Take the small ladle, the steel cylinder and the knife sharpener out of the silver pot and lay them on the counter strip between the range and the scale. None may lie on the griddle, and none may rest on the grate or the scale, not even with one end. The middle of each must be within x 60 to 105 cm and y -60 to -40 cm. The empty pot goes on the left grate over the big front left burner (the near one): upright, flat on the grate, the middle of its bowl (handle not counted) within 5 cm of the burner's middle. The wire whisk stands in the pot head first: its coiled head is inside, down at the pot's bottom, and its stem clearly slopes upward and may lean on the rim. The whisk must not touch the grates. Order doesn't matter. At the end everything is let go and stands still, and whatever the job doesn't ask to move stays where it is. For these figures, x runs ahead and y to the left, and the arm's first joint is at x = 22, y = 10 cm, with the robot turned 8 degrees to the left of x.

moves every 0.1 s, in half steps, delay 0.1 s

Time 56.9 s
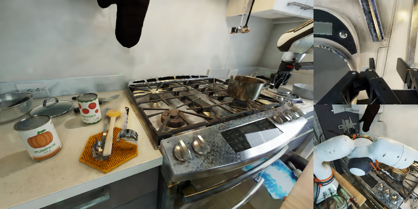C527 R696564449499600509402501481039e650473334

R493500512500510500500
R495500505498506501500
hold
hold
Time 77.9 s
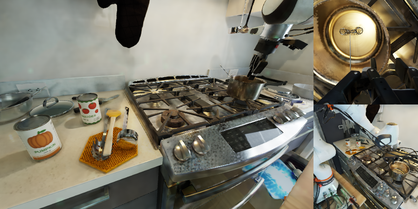C527 R617537405500599517465516408035e616413292

R521492486497506488500
R519492486497506488500
R519492486497506488500
R513492488497504490500
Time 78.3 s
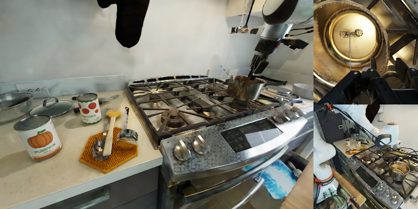C527 R618537404502599516464516408035e616413292

R508494492498504494500
R505498495
R503500497
hold
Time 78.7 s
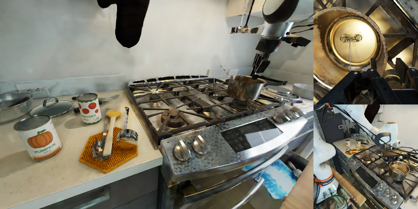C527 R620536403507599515463517409035e613412291

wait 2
R497502503
R497502503
R497502503
R497502503
R497502503
R497502503
R497526505
R498550509
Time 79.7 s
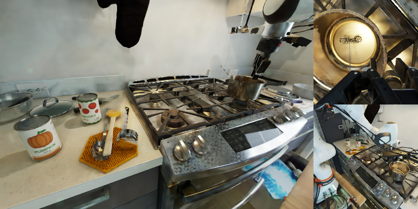C527 R620536402507599515463517409035e614413291

R498566509
R495572512
R493564512504500505500
R493552512505500505500
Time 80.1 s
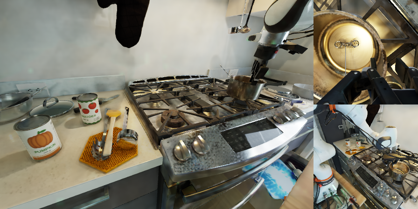C527 R621544402508599513463515408035e619415295

R493532512
R495516512
R495504512
R497498511
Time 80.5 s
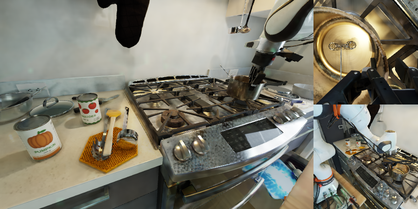C527 R620550402506599514463515408035e624417299

R497498511
R500498508
R501500504502500499464
R501500502500500500464
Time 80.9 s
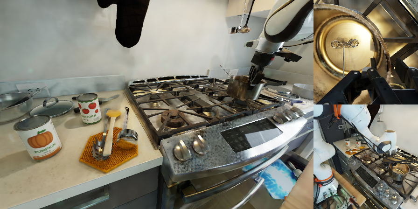C527 R620549403506599516463517409034e624417299

R500500500500500500468
R500500500500500500478
R500500500500500500488
R500500500500500500493
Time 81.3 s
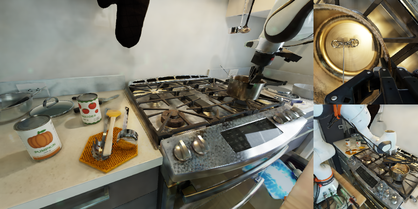C527 R620549404506599516463517409007e624417299

R500500500500500500493
R500500500500500500493
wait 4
R500486500
R500470500
R500454500
R500436500
R502440499
R506446500
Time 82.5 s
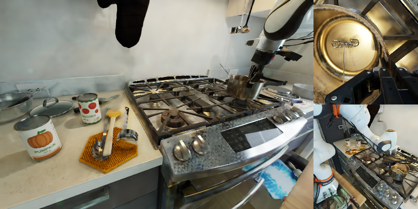C527 R619548404504599515462516409007e623416298

R509456502
R508464500
R508468500
R508470500
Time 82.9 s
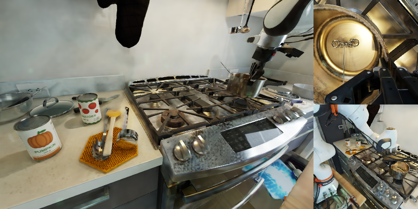C527 R619545403505599515462516409007e620415296

R506478500
R502486501
R501496502
hold
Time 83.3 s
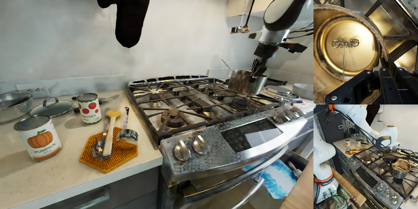C527 R620541403507599516463517409007e618414294

R500506500
R500506500
R499506502
R498506501
R498506501
R499506502
R499504502
R499502502
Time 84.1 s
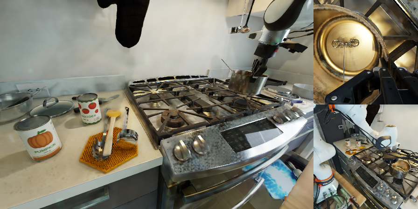C527 R620541403507599515463517409007e618414294

R499500504
R501498504
R501498504
R501498504
R478498496
R456498485
R430498472
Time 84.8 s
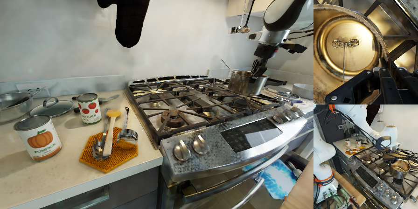C527 R619542403506599515463516408007e618414294

R410498461
R406494452
R408492447502502493493
R414490445502504491493
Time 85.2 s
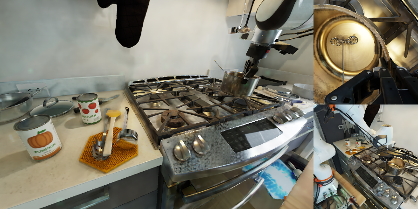C527 R606542399502599514464514408007e613413292

R419492446504506491493
R442492456504506491493
R443494458504506491493
R441494458504506493493
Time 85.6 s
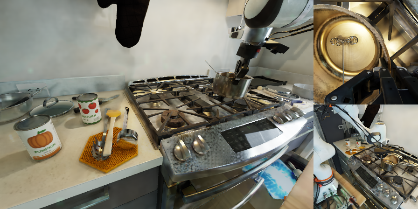C527 R594542394503599514465514407007e605412288

R429494455505506495493
R442494462505504495493
R439494461504504493493
R437494459504506493493
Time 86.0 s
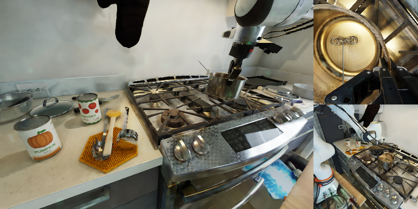C527 R583542388503599514465514407007e598411284

R428494456504506493493
R442494462504506493493e466500462
R441494460502506493493e470500461
R439494459502506493493
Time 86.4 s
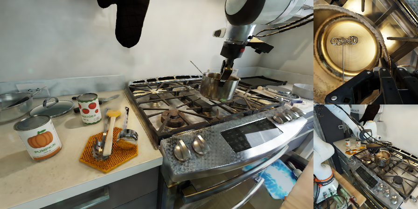C527 R573542384503599515465515408007e593411280

R432496457503504495493
R448496463502504493493
R443496460500506494493
R440496456500506494493
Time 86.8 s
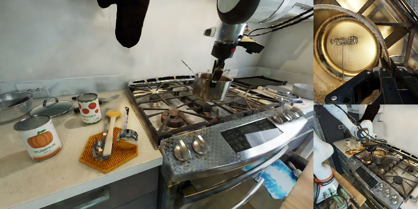C527 R560541379503599515465516408007e591411277

R431496453500506494493
R443494460500506494493
R439492461500506494493
R435490460500506494493
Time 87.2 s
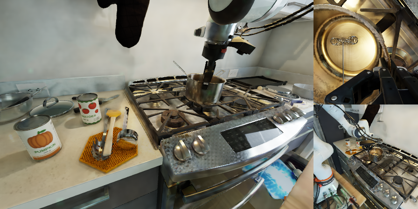C527 R550542373504599516465516408007e588411275

R424490459501506496493
R438490465501506496493e492502488
R437490466500504494493e495500495
R435490466500504494493
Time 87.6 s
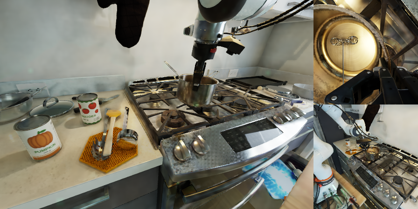C527 R540542368503599516464516408007e587412273

R423492463500504494493
R438494472498504494493
R438498472498504494493
R444500476499504496493
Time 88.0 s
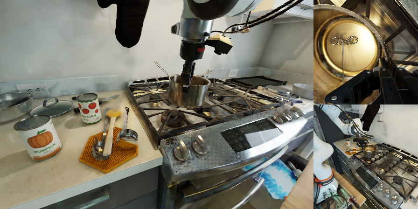C527 R528542362505599517465517408007e585412273

R444500478
R447496481e478508504
R464506489
R481512497499504496493
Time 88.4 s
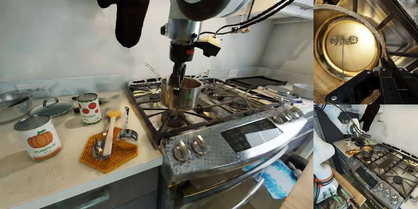C527 R520543358504599516465517408007e583413274

R492520502499506496493
R498520507500504494493
R496516509
R493514510
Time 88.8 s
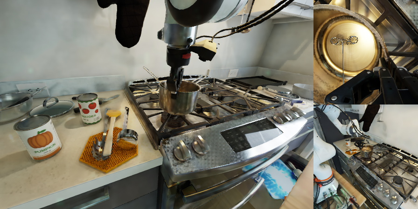C527 R519546356505599514463515408007e579414274

R491512511
R491512511
R491508513
R493502512
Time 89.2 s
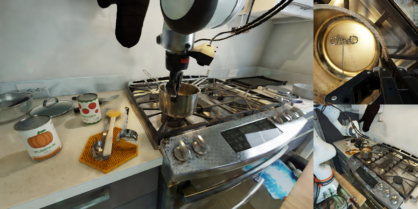C527 R519549356507599515463516409007e575416272

R494500508
R495500505501500502529
R495498504501500502529
R497498503501500502527
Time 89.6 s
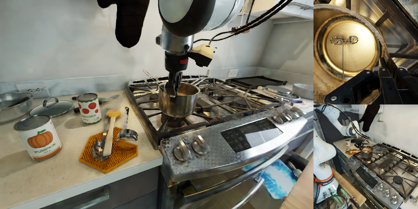C527 R518549357507598516463517409013e574416272

R499502498498500501518
R503506495498500499508
R502506493
R503504495
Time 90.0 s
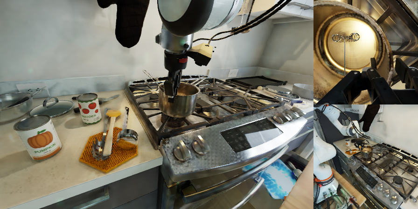C527 R517549358506599516463517409035e574416272

R503502495
R503502495
R503500497
R503500497
R501500498
R501500498
hold
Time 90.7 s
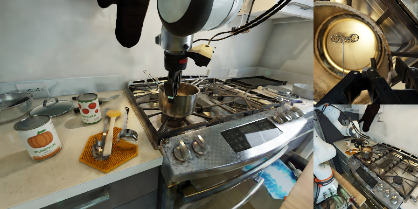C527 R518549358507599516463517409035e573417272

hold
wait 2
R497478497
R496456493
R495420489
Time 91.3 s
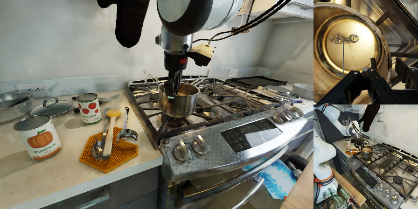C527 R518548357507599516463517409035e575416272

R495412483
R494420477495502505500
R495416468491502507500e542484455
R500406469492502502500e512496416
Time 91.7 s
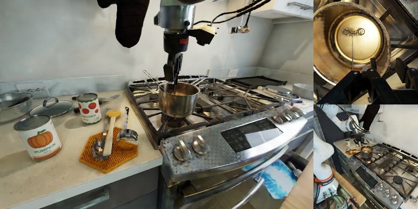C527 R517536358507598518464520409035e583413272

R497424476
R501444487505498496500
R508476492507498496500
R515496494
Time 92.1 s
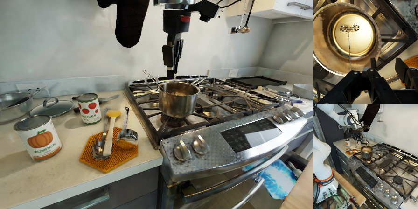C527 R514524355505599514463515408035e585412264

R518504497
R520508497
R516510498
R509508495
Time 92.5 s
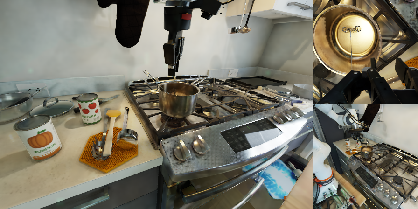C527 R516524355506599516463517409035e584412261

R503504497
hold
hold
R497498503
